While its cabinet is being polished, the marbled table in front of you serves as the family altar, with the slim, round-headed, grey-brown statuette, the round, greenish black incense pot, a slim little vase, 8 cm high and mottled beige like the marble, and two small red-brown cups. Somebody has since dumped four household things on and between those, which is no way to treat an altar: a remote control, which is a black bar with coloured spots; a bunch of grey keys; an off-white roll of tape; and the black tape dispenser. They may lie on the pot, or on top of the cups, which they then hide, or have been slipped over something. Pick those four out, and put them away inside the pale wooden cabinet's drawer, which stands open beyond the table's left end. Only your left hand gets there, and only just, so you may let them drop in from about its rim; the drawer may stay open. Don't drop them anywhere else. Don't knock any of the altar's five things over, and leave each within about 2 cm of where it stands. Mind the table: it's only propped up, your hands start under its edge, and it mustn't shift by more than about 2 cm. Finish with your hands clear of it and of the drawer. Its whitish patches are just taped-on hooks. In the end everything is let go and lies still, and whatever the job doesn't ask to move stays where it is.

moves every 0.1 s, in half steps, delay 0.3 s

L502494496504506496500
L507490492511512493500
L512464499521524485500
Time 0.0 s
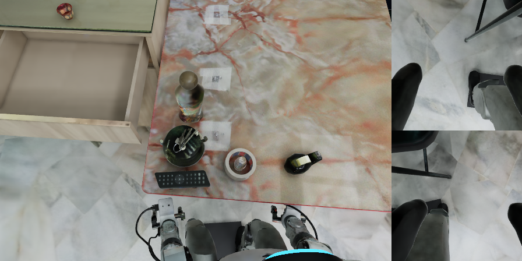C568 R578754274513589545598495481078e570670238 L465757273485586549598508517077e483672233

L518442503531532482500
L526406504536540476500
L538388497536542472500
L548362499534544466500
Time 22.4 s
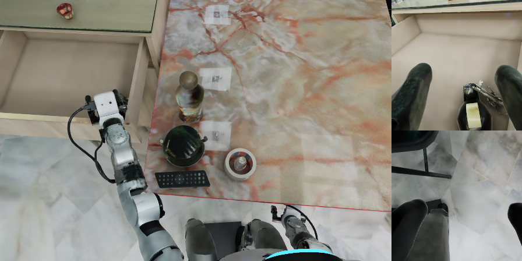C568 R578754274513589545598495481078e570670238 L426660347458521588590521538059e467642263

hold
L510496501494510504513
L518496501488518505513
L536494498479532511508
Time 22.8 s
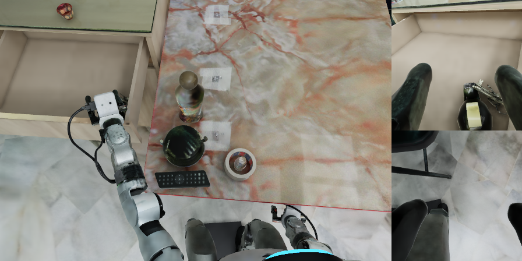C568 R578754274513589545598495481078e570670238 L426660347458521588590521538061e467643263

L549492493475540514500
L557498482471546518500
L570502479469550518500
L572508471467552516500
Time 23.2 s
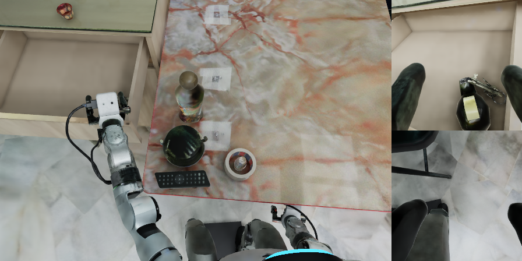C568 R578754274513589545598495481078e570670238 L430661346470530591593529521072e464643260

L572514465467554516500
L569520454467554514500
L566522448467554514500
L562520440469556514500
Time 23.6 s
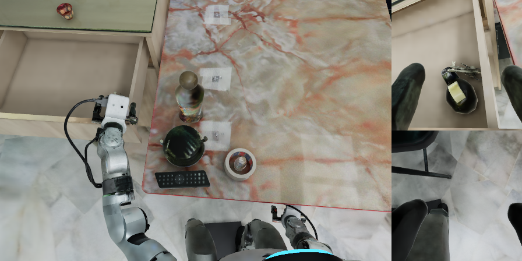C568 R578754274513589545598495481078e570670238 L443663341498548587589540480072e458642254

L561520434469558512500
L557518430471556510500
L553516427474554506500
L547516419474554504500
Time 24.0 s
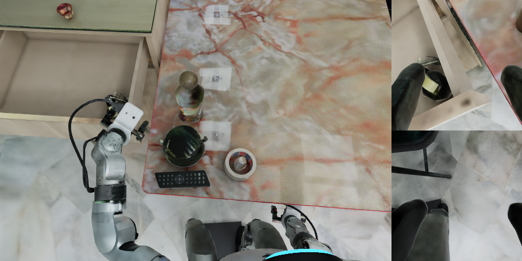C568 R578754274513589545598495481078e570670238 L453667332519564575576539448072e454639250

L548514411474556502500
L549512401472558498500
L549510393472560494500
L543508393473558490500
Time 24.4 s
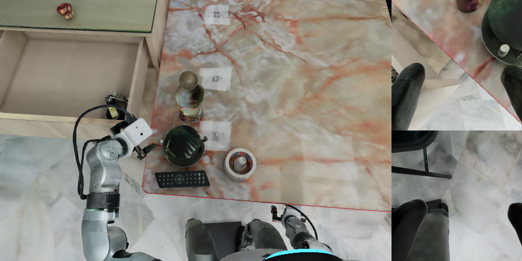C568 R578754274513589545598495481078e570670238 L463673315540578548548527417072e451636245

L539506392475554488500
L528502418481542489500
L518498441485532491500
L510496471493518491500
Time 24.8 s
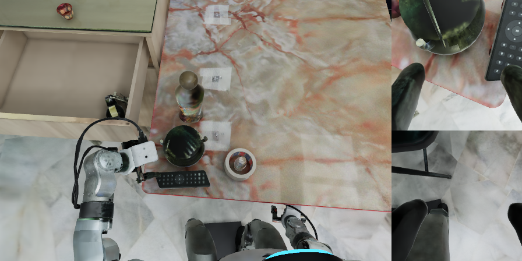C568 R578754274513589545598495481078e570670238 L470676298553582520521510403072e449634241

L503502482494508494500
L498500496
L496498500e498488500
L496496502e498488500
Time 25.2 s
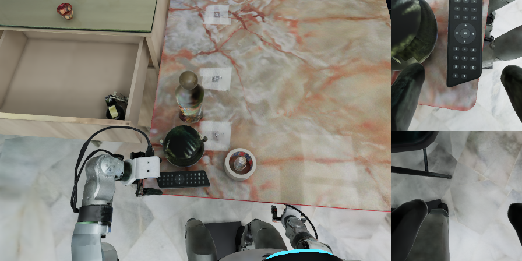C568 R578754274513589545598495481078e570670238 L473677290558581504504502400072e448634240

L494494504
L496496506502494496500
L496494506502494498500
L498492506
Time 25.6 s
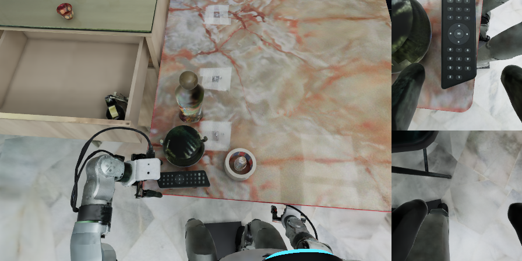C568 R578754274513589545598495481078e570670238 L473677289559581502503500400072e448633240

L498494504
L498496502
hold
hold
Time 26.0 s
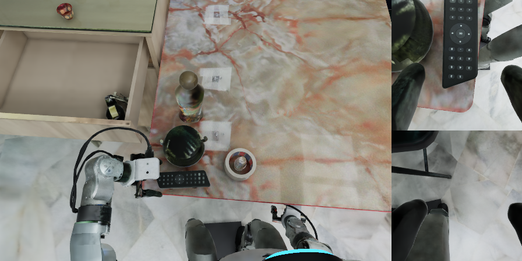C568 R578754274513589545598495481078e570670238 L473677289559580504505501400072e448633239

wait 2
L506516502
L512534505
L516548503
L512554501
L508548499
